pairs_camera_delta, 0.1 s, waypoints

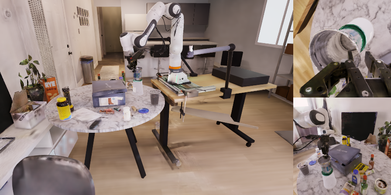R -114 -254 1608, 21 75 63, -50 64 -58, 28. Camera 635, 0 -92 -39

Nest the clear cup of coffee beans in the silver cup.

position x=+0 y=+0 z=+0 rotation rx=+0.0 ry=-0.1 rz=-0.3 grip=+5
